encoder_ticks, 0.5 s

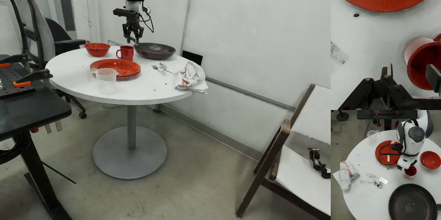R joints 1 58 8 -67 -9 126 -4, 756 92 121, 0 0 -100, -25 97 0, 52. Camera 19 -754 353, 69 50 -53, 64 -76 11
2064,2713,2141,1281,1946,3484,2005,52

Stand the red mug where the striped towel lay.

2076,2750,2141,1344,1946,3455,2009,52
